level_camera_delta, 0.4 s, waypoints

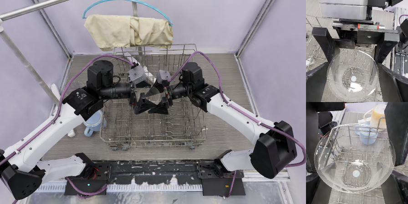R -22 590 336, -97 16 -16, -16 0 99, 75. L -16 535 338, 93 27 23, 24 -1 -97, 87. Camera 856, -1 87 50, 100 1 0

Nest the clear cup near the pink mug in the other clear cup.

R500500500500500500460 L500497500500500499497
